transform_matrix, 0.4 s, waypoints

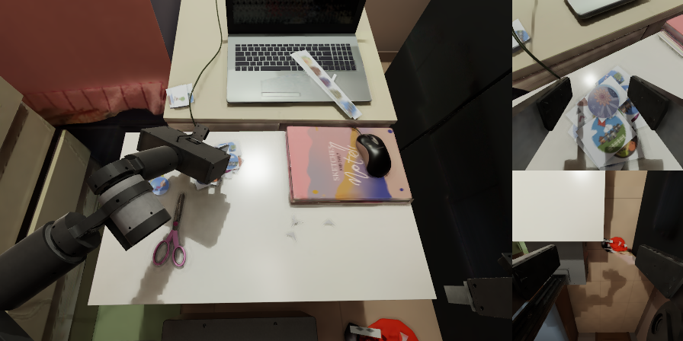R 295 -413 142, 0 1 -100, -1 -100 -1, 86. L 628 50 55, 59 -31 -74, -47 -89 0, 63. Camera 313 -39 599, 41 -3 -91, -2 -100 2
right matrix: 1.000 -0.008 0.003 0.295 -0.008 -1.000 0.009 -0.413 0.003 -0.009 -1.000 0.142; gripper: 0.086
left matrix: 0.658 -0.465 0.592 0.628 -0.349 -0.885 -0.307 0.050 0.667 -0.005 -0.745 0.055; gripper: 0.063

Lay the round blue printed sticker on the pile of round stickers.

right matrix: 1.000 -0.010 0.003 0.296 -0.010 -1.000 0.009 -0.413 0.003 -0.009 -1.000 0.142
left matrix: 0.658 -0.466 0.591 0.620 -0.351 -0.885 -0.307 0.043 0.666 -0.005 -0.746 0.039
